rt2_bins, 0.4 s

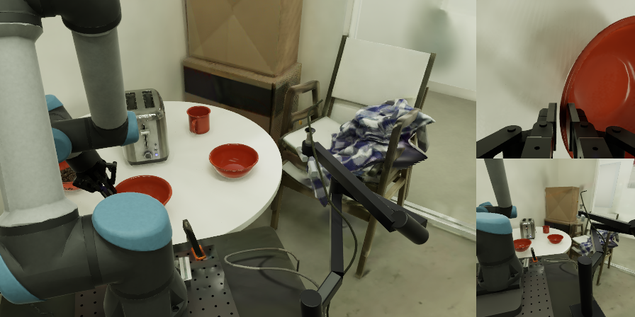R 432 53 115, -5 -37 -93, -16 -91 37, 8. Camera -537 -5 834, 79 -25 -55, -30 -95 1

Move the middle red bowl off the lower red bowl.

0 126 131 102 128 128 128 255
